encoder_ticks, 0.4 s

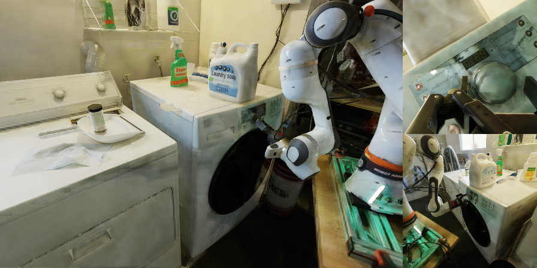R joints -2 42 2 -156 -136 60 46, 430 -194 -75, 73 -63 26, -43 -72 -54, 71. Camera 332 720 312, 35 -80 -48, -91 -42 4
2024,2528,2072,275,505,2728,2566,71

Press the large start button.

1990,2512,2062,230,519,2746,2698,17
